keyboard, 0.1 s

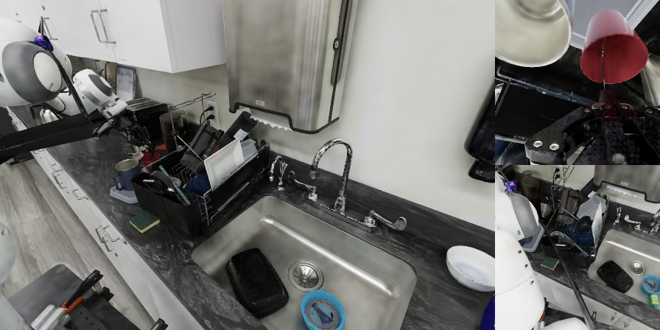R -412 441 893, 54 84 -6, 7 3 100, 2. Camera 740, -2 51 86, 100 3 0

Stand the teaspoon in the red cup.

> f3 x2
